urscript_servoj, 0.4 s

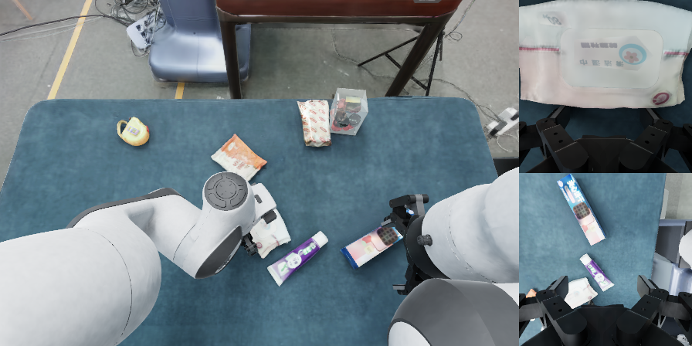R joints 0 -41 -1 -152 0 113 44, 338 -249 314, 3 2 -100, -100 0 -3, 85. L joints -17 23 -10 -136 11 158 -22, 442 6 11, 0 0 -100, -86 -50 0, 85. Camera 288 -40 770, 39 -1 -92, -3 -100 0
servoj([0.0080, -0.7170, -0.0180, -2.6590, 0.0079, 1.9731, 0.7719]) # right
rq_move(0) # right
servoj([-0.3020, 0.4071, -0.1773, -2.3663, 0.1837, 2.7643, -0.3766]) # left
rq_move(0) # left

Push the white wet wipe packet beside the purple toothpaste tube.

servoj([-0.3581, 0.4359, -0.1516, -2.3119, 0.1680, 2.7404, -0.5107]) # left
